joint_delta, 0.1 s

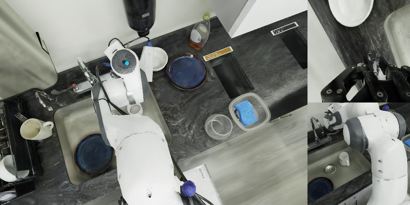R joints -20 32 10 -97 -7 155 -74, 773 -144 137, 45 -5 -89, -81 40 -43, 30. Camera 359 -116 884, 26 -10 -96, -36 -93 0

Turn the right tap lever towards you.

R499501500493496510495500
